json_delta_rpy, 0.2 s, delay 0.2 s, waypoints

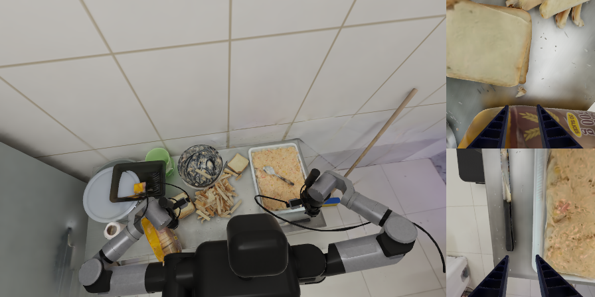R 216 -343 112, -18 7 -98, 98 7 -17, 34. L 227 301 89, 7 -9 -99, -83 -55 -1, 36. Camera 56 55 1244, 42 -2 -91, -8 -100 -1

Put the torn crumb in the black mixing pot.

{"right": {"position": {"x": -0.4, "y": 0.2, "z": -0.7}, "rotation": {"roll": -0.4, "pitch": -0.8, "yaw": 0.0}}, "left": {"position": {"x": -0.2, "y": 6.1, "z": -32.9}, "rotation": {"roll": 3.8, "pitch": 3.2, "yaw": 1.7}}}
